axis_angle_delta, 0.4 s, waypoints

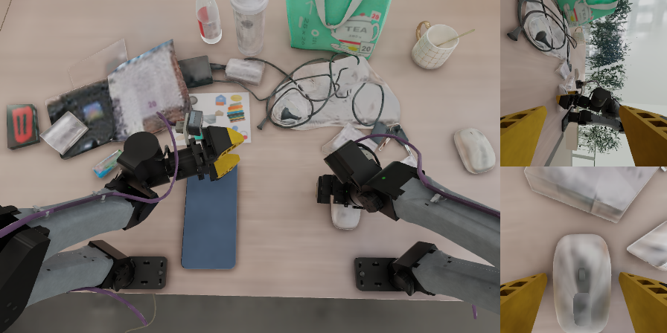R 183 -204 20, 24 -3 -97, -9 -100 1, 92. L 239 50 157, 34 -93 -13, 3 -12 99, 93. Camera -1 5 752, 32 2 -95, 1 -100 -2

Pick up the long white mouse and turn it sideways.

right position: 0.0 0.1 0.0; rotation: 0.95 -0.16 0.26 0.4; gripper: 5.2
left position: -2.1 -0.6 2.1; rotation: -0.82 -0.11 -0.56 8.2
